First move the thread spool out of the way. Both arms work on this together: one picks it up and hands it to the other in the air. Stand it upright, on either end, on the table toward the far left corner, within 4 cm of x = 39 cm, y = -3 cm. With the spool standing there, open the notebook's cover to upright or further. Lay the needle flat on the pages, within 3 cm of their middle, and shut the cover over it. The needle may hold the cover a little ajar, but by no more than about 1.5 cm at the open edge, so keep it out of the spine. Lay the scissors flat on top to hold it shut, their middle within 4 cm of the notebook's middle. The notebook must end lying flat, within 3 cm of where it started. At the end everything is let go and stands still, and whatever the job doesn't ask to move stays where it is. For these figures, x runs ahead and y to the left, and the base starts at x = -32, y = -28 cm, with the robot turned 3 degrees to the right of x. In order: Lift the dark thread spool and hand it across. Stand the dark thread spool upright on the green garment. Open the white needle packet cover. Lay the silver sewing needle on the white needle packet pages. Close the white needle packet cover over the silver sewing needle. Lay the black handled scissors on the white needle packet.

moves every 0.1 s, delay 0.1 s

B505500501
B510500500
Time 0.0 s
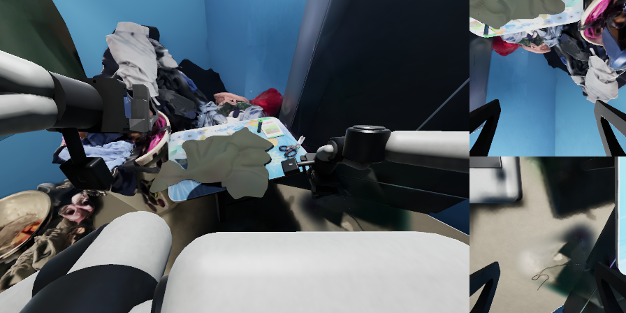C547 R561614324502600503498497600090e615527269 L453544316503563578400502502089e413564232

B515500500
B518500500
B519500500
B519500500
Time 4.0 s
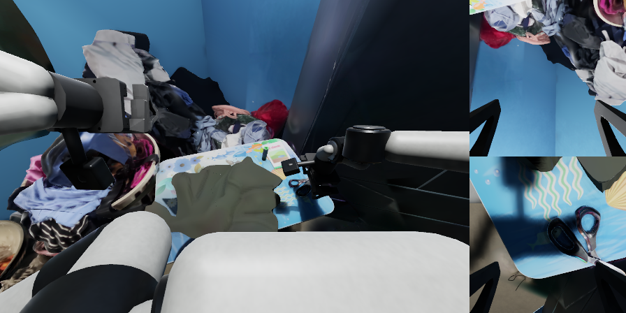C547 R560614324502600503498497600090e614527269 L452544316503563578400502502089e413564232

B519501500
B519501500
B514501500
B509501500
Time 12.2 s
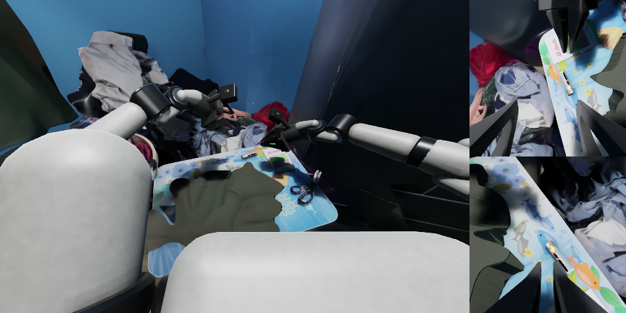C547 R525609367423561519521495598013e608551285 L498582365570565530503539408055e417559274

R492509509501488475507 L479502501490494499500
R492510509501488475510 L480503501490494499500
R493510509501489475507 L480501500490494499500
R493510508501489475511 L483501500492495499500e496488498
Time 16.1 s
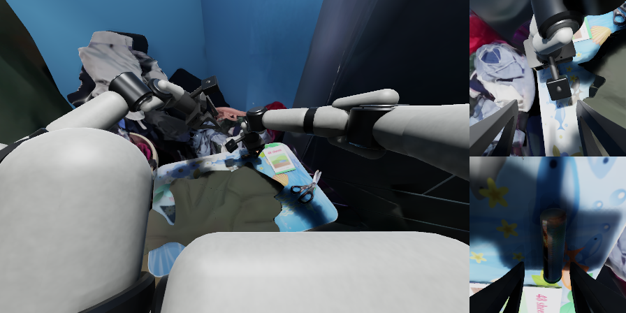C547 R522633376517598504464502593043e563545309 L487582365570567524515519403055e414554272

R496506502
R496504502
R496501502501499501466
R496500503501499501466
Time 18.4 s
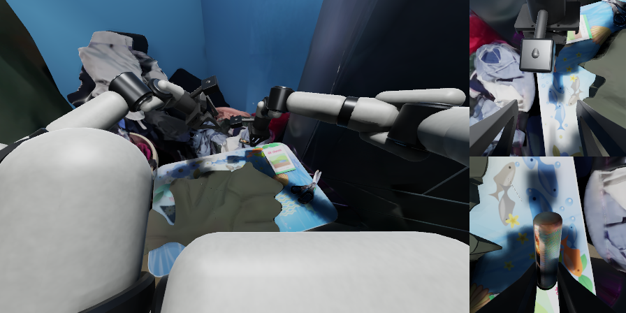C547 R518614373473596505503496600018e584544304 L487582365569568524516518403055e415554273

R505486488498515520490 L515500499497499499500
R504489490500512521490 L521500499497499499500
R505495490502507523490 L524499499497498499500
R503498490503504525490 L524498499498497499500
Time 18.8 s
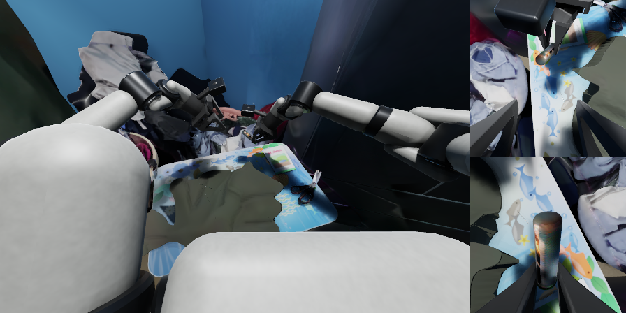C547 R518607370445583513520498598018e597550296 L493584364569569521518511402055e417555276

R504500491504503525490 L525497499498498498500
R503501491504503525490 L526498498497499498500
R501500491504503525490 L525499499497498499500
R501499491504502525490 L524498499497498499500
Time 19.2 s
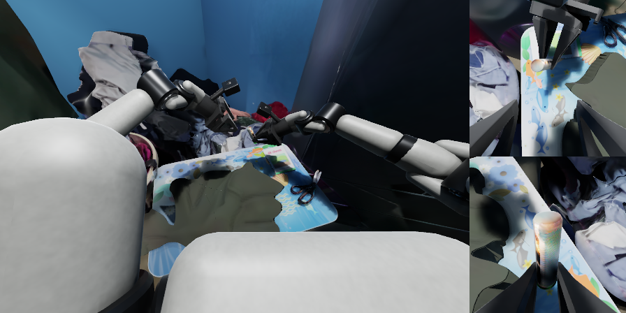C547 R518605368420556521524498597018e605561285 L503584363570569519521506402055e421558281

R500498491505502525490 L524498500497498499500
R500498491505502525490 L524499500497497498500
R500499492503502520490 L519499500498498498500
R501501494502501515490 L515499500498499499500
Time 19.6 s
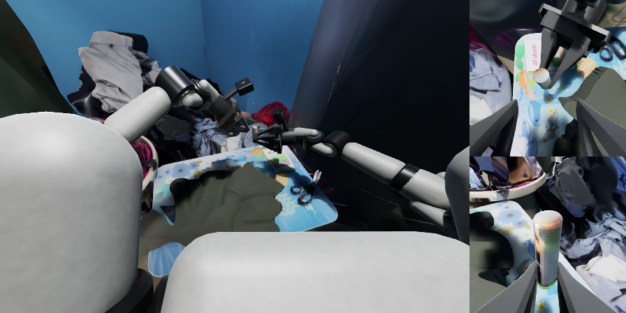C547 R518602366407524527528499596018e608570278 L512584362570569518524501403055e425560285

R501501498501501508490 L507499501
R499500499499500503490 L503498501
R498499499
R499499499
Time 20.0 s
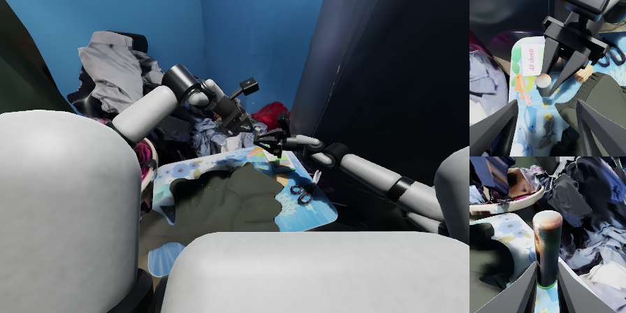C547 R519603366406518529529500596018e607573275 L514584362570569517524500403055e427561287

hold
hold
hold
hold
hold
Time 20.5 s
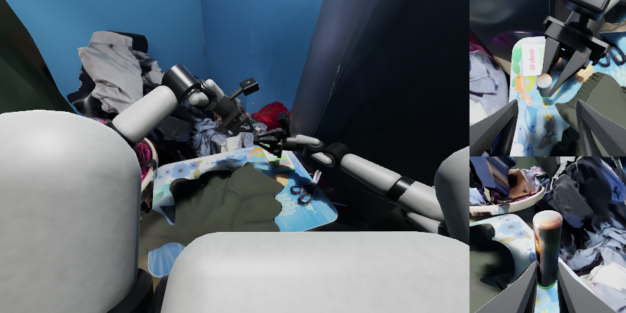C547 R519603365406518529529500596018e607573275 L513584362570569518525500403055e427561287

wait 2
L504503502
L507506503
L512511505500500500488
L514513506501500500488
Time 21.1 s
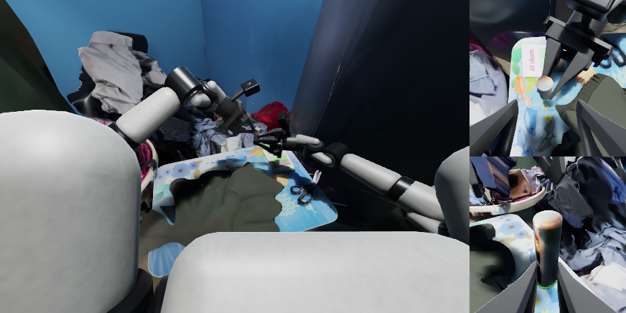C547 R519603365406518528529501596018e607573275 L516587363570569518525499403049e429562288

L514512505501500500489
L512509504
L508507503500500500479
L506506502500500500481
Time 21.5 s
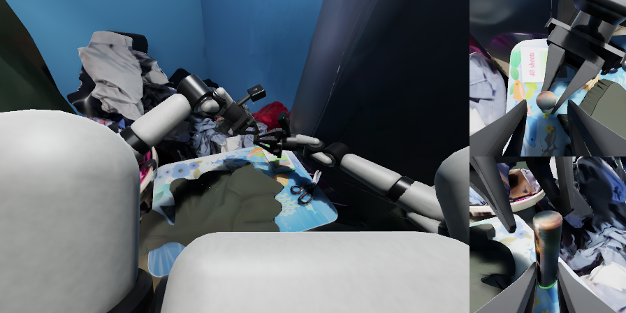C547 R519603365406518528529501596018e607573275 L520591365570569518525499403029e432565290

L503503501500500500481
L502502501500501500490
L502501500501501500491
L501501500501500500492
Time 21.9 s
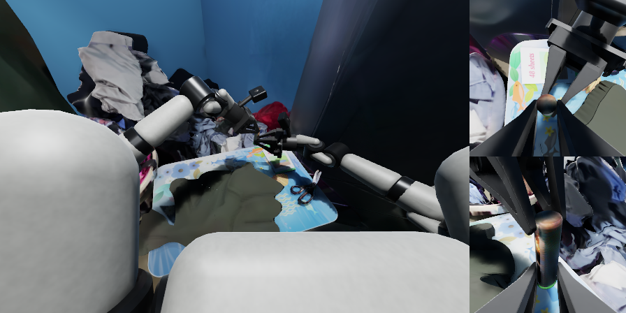C547 R519603366406518529529501596018e607573275 L521591365570569518525499403018e433565290

L501500500500500500492
hold
hold
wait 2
L501500500500501500514
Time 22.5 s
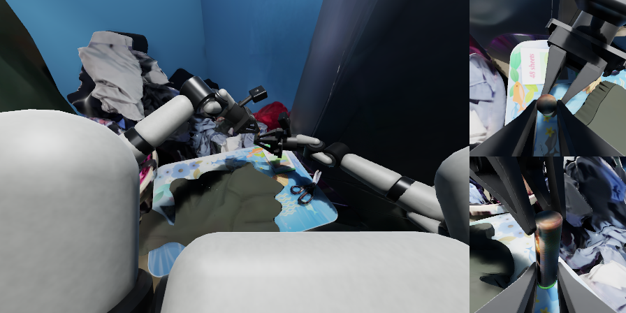C547 R519603366406518529529501596018e607573275 L521591365570569518525500403018e433565290

L501501500
L502502500500500500508
L502502501
L504504501500500500491
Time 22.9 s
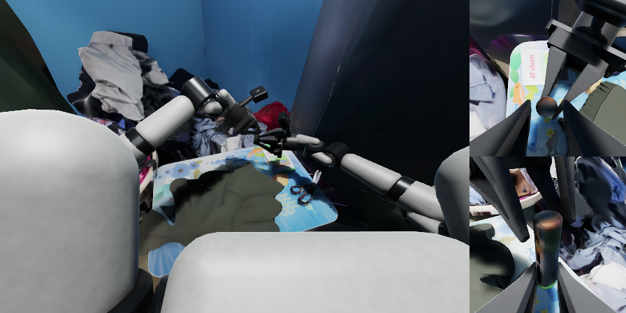C547 R519603366406518529529501596018e607573275 L521591365571569518525500403030e433565290

L504505502500500500492
L503504501500500500484
L501502501500500500488
L500501500500500500491
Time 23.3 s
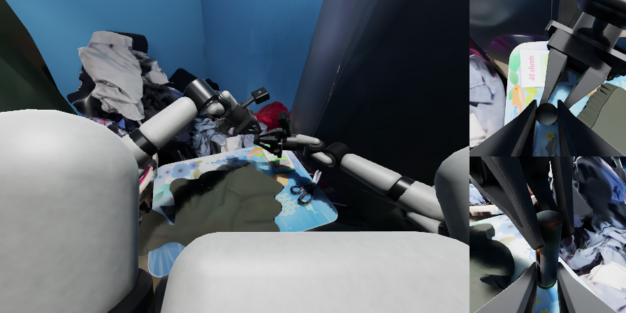C547 R519603366406518529529501596018e607573275 L523592366570569518525500403019e434566291

L501501500500500500491
L501501500500500500491
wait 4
R500500500500500500514
hold
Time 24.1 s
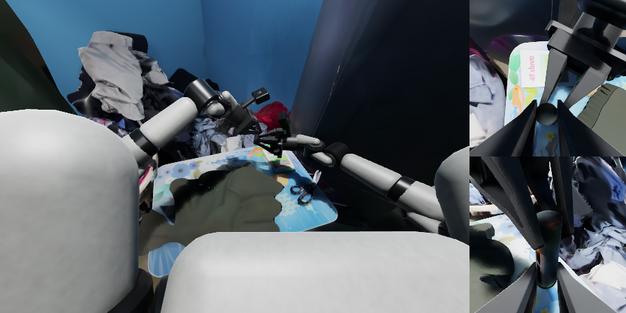C547 R519603366406518529529501596020e608573275 L523593366570569518525500403019e434566291

R502499499500500500519
R505499498500500500510 L498498502
R515499495500500500506 L494499501
R524501493 L490501500500498500490
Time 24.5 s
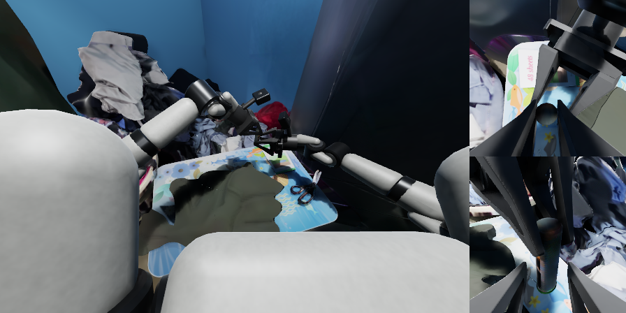C547 R520602365406517528528501596039e609572274 L523593365571569518525500403019e433566290

R530503493499502498500 L472504497500495500490
R529505493497504498500 L458509493499493500490
R529505494495509496493 L447515492499492501490
R530506495493514493493 L447516491499492501490
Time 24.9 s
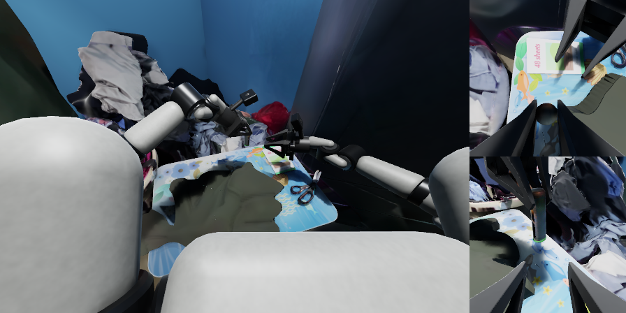C547 R530603362407520531532503595038e614566270 L512594365569568523531500405019e428566284

R531508495489518491488 L448515490499492500490
R531510495487519490493 L448515490498492500490
R531511495487520489488 L448516489498492501490
R531508497488520489492 L449516488499492501490
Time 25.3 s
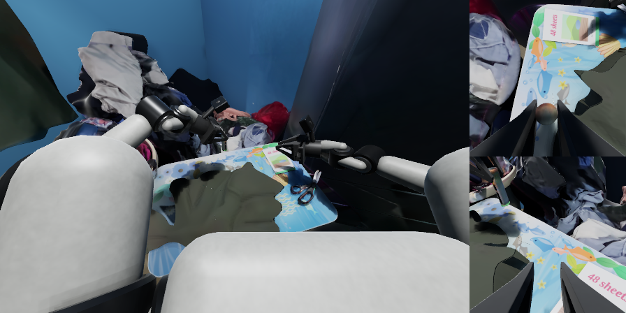C547 R542606360422538550558513581022e620553265 L488599362566568532544500410019e416565269

R531506497488520489488 L449516488499492501490
R531507496488520489493 L449518487498492501490
R529508497489518490493 L450519487497493501490
R528508498490517491500 L452519487497493501490
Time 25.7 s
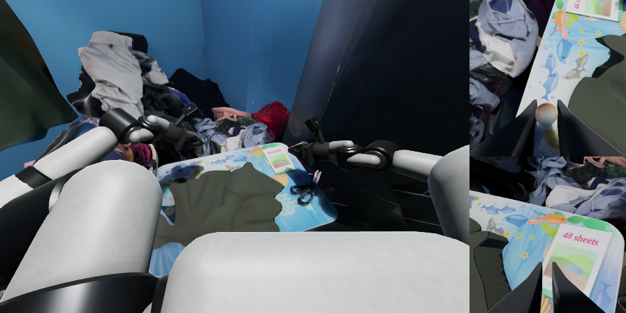C547 R552609359441555559577516562008e621545264 L469602360562568540553501415019e410561258

R525513500492513493493 L457522487497494500490
R521516502494509494500 L460527487497494500490
R519523505497506496500 L473532485496497499490
R517527507499503498500 L480532487497499499490
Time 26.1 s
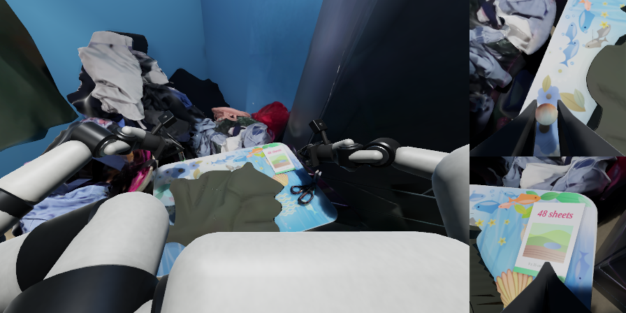C547 R560613359455565561587515548000e621544264 L451608357557569545561502421019e408561249

R515530507 L486527491
R514530507 L487523494
R510522507 L494518496
R509515506 L499515495
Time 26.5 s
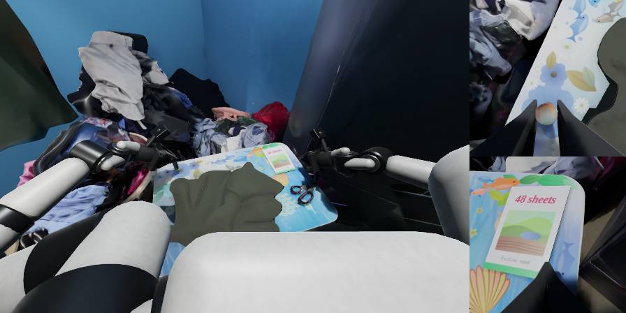C547 R565625361457567561588514546000e620550265 L445618355557569545562501421019e409564246

R505507504 L501509497
R504503503 L500506500
R503501502 L501507499
R504500502e499496502 L500504500
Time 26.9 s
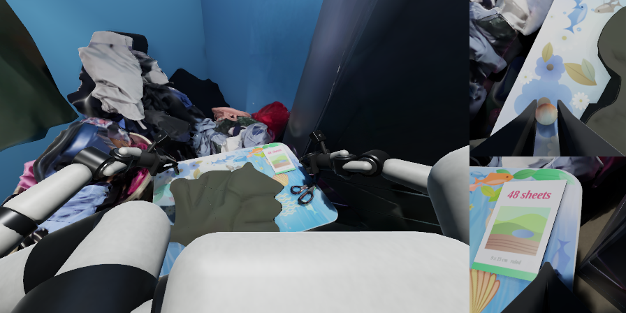C547 R566627362457567561588514546000e620553266 L445622354558569544561500421019e409565246

R504500502 L499504499
R503500502 L499503499
R502499502 L499503499
L499503499
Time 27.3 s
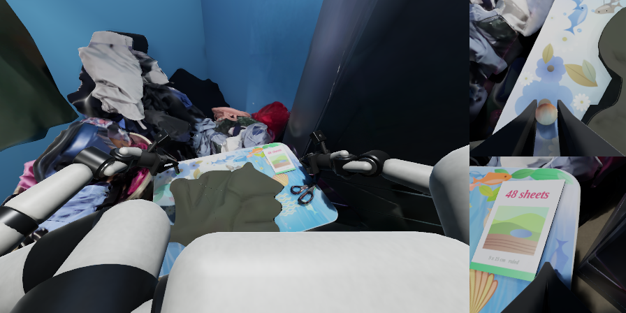C547 R567627362457567561588514546000e620552266 L445622354558568544561500420019e409565246

L499503499
L500502499
L500502499
L499502499
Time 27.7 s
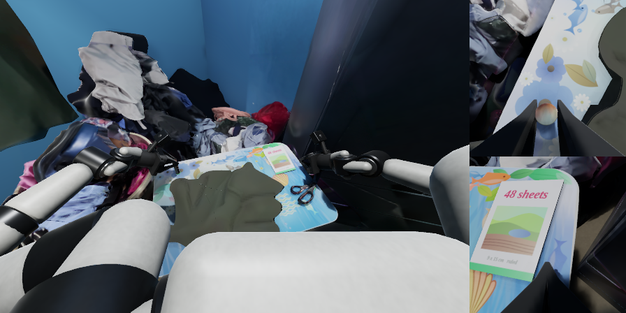C547 R567628362458567561588514546000e620552266 L445622354558568544561500420019e409565246

L500502499
R500501501 L499501499499499500514
hold
R499503501 L500499499500500500522
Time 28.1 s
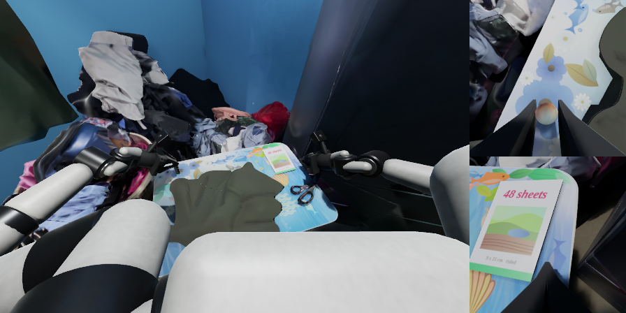C547 R567628363458567562588514546000e619552266 L445623353557569544561499421030e409565246

R498504501 L502494501501501500513
R499505502 L501485501499500502511
R499506501 L501475501498500504506
R499506502 L506470501497501504505
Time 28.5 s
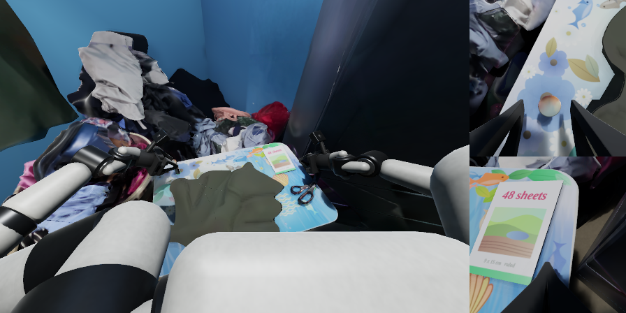C547 R567629364458566562588513546000e619554267 L443619354554572544563500423046e409563247

R498505502 L509473499495502504500
R498505501 L520477500495502505505
R499507500 L530474505497502507500
R499507500 L543479507496501507507
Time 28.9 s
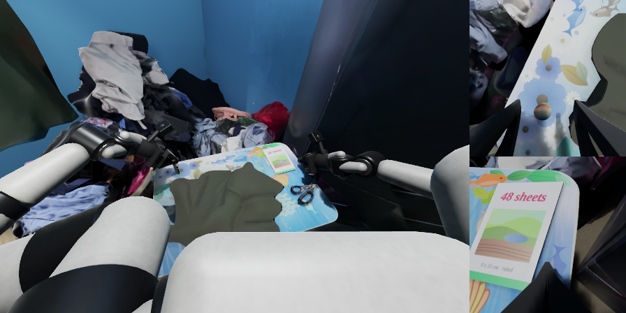C547 R566630365457566562588513546000e618555267 L448614353550578538563497423051e408559251

R499507500 L549480510497501508505e510498538
R499507500 L560475516499501508507
R499507500 L570470520501502505505
R499507500 L563474519500501505507
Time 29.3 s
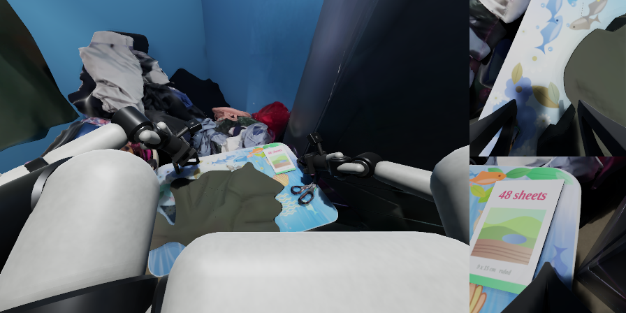C547 R566632365457566562588513546000e618557268 L470612354538588529564497423060e415560268

R499506500 L561481514498501505505
R500505499 L560484514498500506507
R501504499 L562484513498500505505
R501504499 L563485511497501505507e549491548
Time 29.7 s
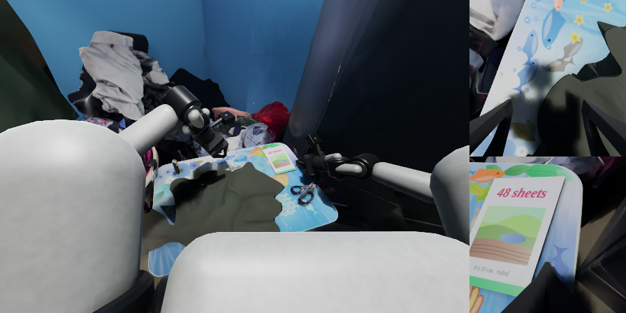C547 R566633365457566562588513546000e617558268 L492609358529593524565499424068e431565287

R500504499 L563486509496501505505e549476545
R500504499 L559484512497500505508
R500503499 L559484513497500504506
R500503499 L554495506497505502506e544473524
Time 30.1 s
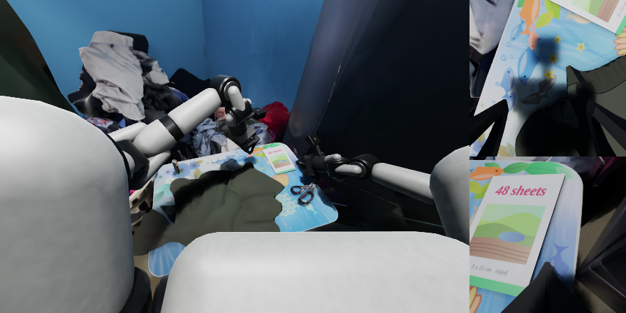C547 R566634365457566562588513546000e617559268 L512608361521596517566499425076e448560301

R500503499 L547502504499509501500e533469516
R500504499 L534512505502513498500
R500503500 L525520505503516495500
R500502501 L518527501502518494500
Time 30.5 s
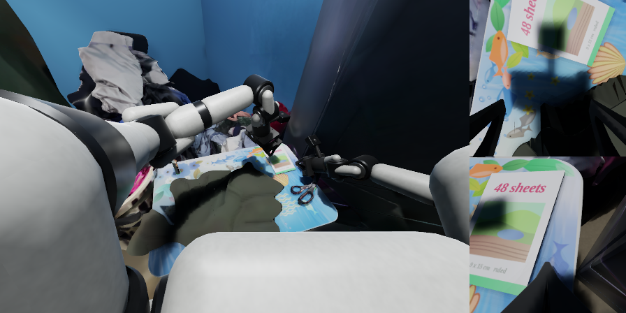C547 R565635365458566562588514546000e617559268 L530613362523596513553499415080e460551308

R500502500 L512530503503518494500
L510522504503515495500
L508515502501511496500
L505504502501505497500
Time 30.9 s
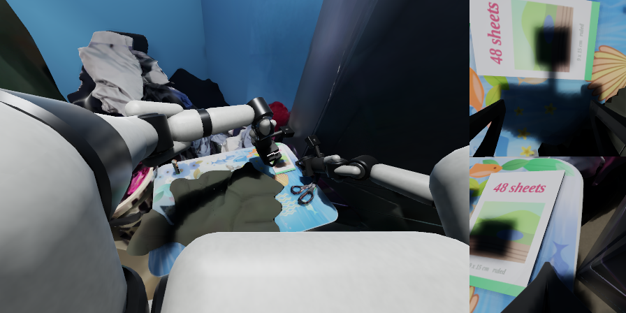C547 R565635365457566562588514546000e617559268 L535625362532594511532500405080e460549307

R500502499 L503498501
R500502499 L502497500
L503496500
L503496500
L503496500
L503497500
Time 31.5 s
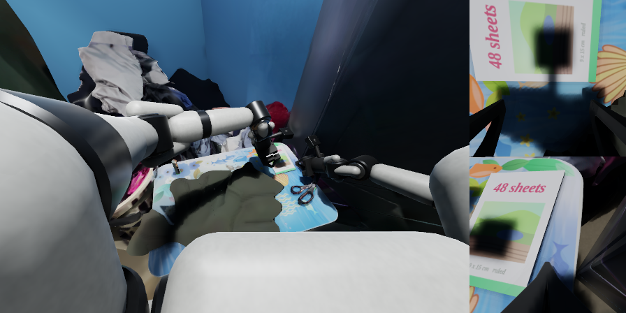C547 R565635365457566562588514546000e617559268 L535626363533594511530500404080e461549307

L502497500
L501498500
L501498500
hold
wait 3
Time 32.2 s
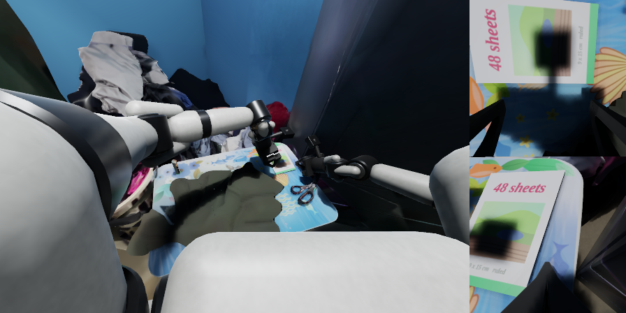C547 R565635365457566562588514546000e617559268 L536626363534594510529500404080e461549307

L500504500
L500507501
R499501499 L500514501
R498501499 L498521501
R498501499 L500523498
R498501499 L501522497498501501500
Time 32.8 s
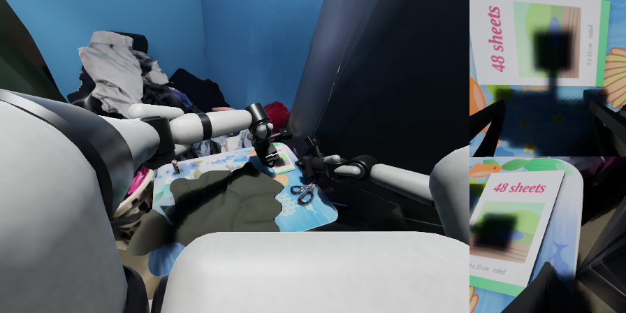C547 R565635365457566562588514546000e617559268 L535630364534593511530501405080e461551307

R498500499 L501514497
R497500499 L502509498
R496500498 L502508498
R493501497 L502510498
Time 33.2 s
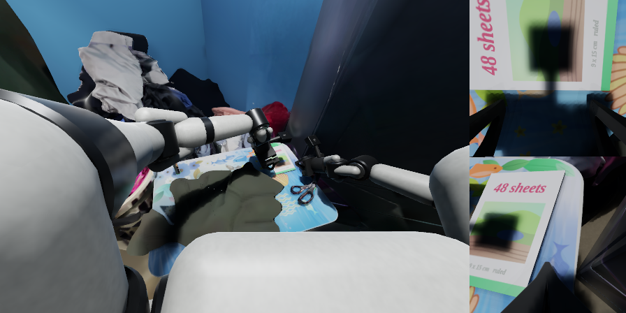C547 R565635365457566562588514546000e617560268 L536633364534594510529500404080e463552307

R491500497 L501510497
R491500497 L501508497
R493500497 L501507497
R493500497 L501506498
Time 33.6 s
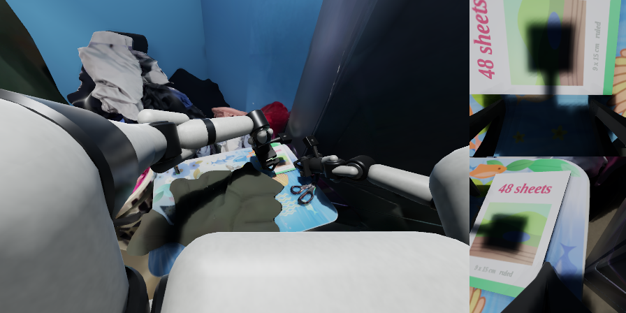C547 R563635365457566562588514546000e617560268 L536634365534594510529500404080e464553307

R492500497 L501507497
R492500497 L501506497
R493500497 L501506498
R493500497 L501506498
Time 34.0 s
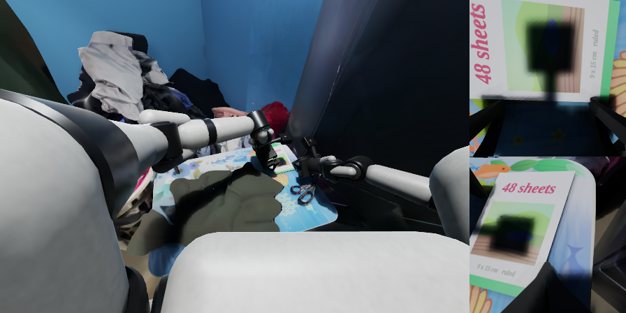C547 R561635364457566562588514546000e616561268 L537634365534594510529500404080e464553307

R494500497 L501506498
R495500498 L501505497
R495500498 L500505497
R495500498 L501505497
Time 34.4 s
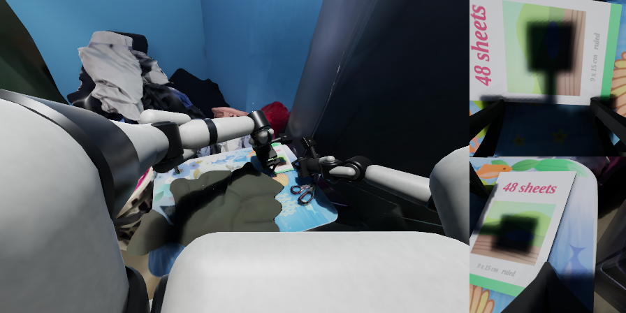C547 R561635364458566562588513546000e616561268 L537635365534594510529500404080e464553307

R495500498 L501505497
R495500498 L500505497
R495500497 L500505497
R495500497 L500505497
R495500497 L500505497
R495500498 L500505497
R496498498499500502500 L500505497
R495496498499500504500 L500505497
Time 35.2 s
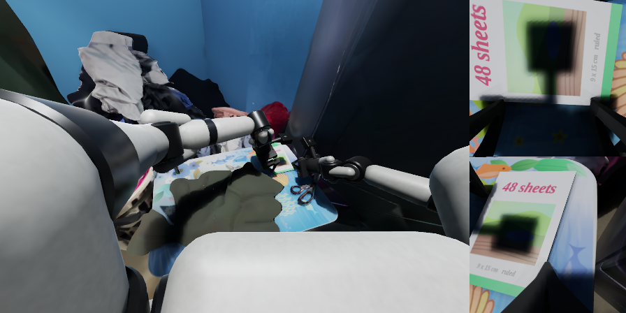C547 R561635364459566562588513545000e616561268 L537635365534594510529500404080e464553307

R495492498499501506500 L500505497
R495488499499501508500 L500505497
R493485499499501512500 L500505497
R492485499498502515500 L500505497
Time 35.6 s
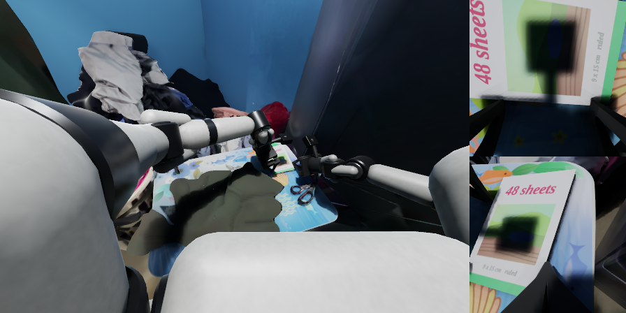C547 R561633363456565562589519542000e617559268 L537635365534594510529500404080e465553307

R491485499498502517500 L500505497
R490484498498502518500 L500505497
R488484498497502517500 L500505497
R486485497497501516500 L500505497
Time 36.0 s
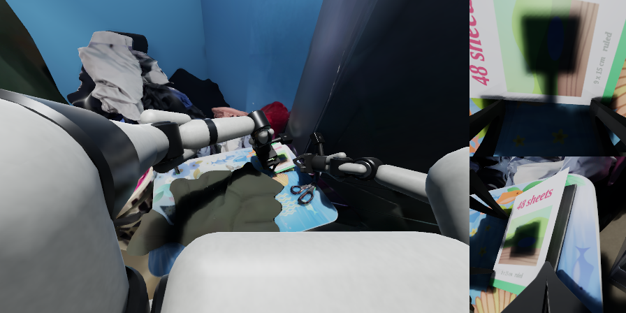C547 R560628363447558562585538536000e619557266 L537635365534594510529500404080e465553307

R484486497498501515500 L500505497
R483488496498501514500 L500505497
R481491495499499509500 L500505497
R478494495500497505500 L501505497
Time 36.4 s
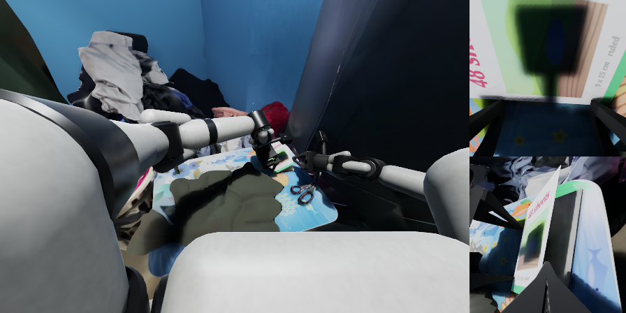C547 R558624363442552563580552531000e619556265 L537634365534594510529500404080e464553307

R480497495501497501500 L501506496
R489500496502498496500 L501508497
R500500500502500495500 L501507496
R502499502 L501507496
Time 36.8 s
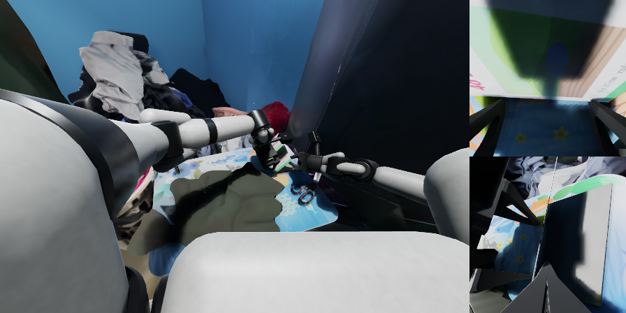C547 R551624360439551561578552535000e619558265 L537634365534594510529500404080e464553307

R503498503 L500507496
R503498503 L501507496
R503498503 L500507496
R503498503 L500507496
R502499502 L500507496
R502499502 L500507496
R502499502 L500507496
R502499501 L500507496
R501500501 L500507496
L498502496499500501494
L497498497500500501494
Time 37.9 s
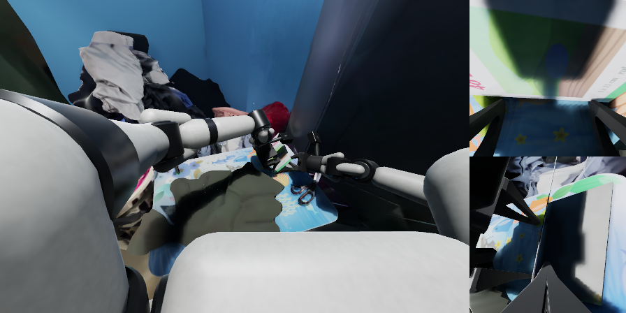C547 R552624360440551561579551535000e619558265 L537634365534594510529500404079e464553307

L493488500500500501484
L490478503500499501488
L483470508500498502481
L480468508500497502488
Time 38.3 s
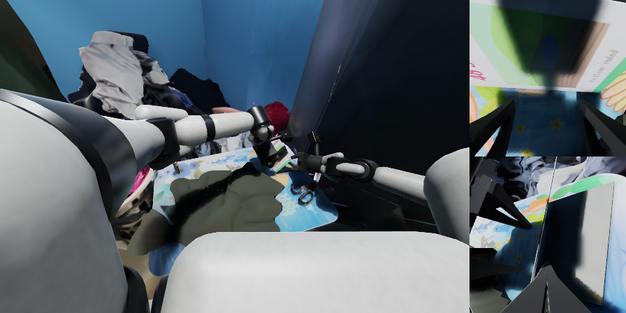C547 R552624360440551561579551535000e619558265 L534628364533594509529499404055e462549307

L472467509500495503479
L466468508499494505486
L458477505498492507488
L455485501498490507500e480492494
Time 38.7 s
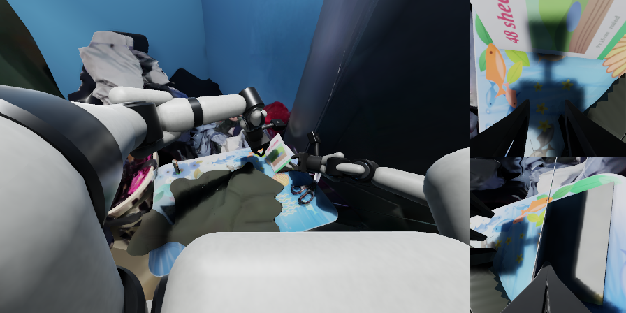C547 R552624360440551561579551535000e619558265 L524619366527596509535499406032e457543307

L452498496497489508500e478500493
L450508494497488509500
L459518492497490507500
L471521494498493505500
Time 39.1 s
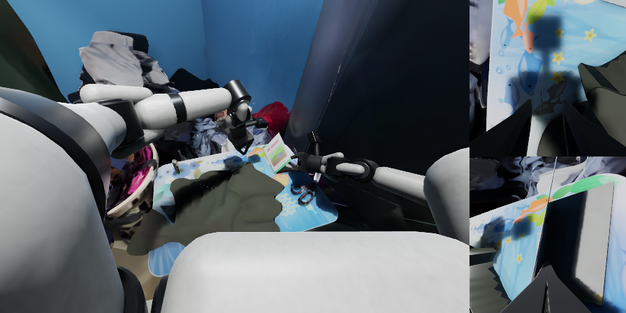C547 R552624360440551561579551535000e619558265 L506619364516598507548499412029e450542304

L486518498499497502500
L494515499
L497509501
L497505500
